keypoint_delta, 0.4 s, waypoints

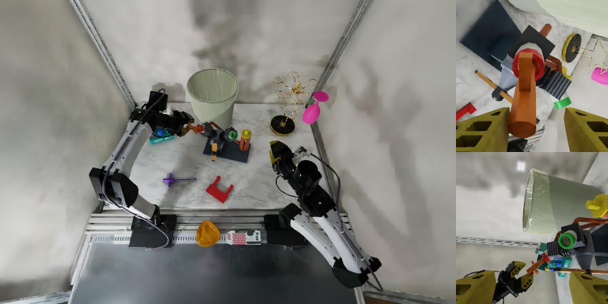R 184 622 391, -41 13 90, 21 98 -4, 54. L -153 681 538, 58 70 41, 54 -71 46, 40. Camera 952, 2 86 51, 100 -2 0

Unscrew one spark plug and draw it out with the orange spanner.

R500500500499496500501504500 L480488485506517472467508520
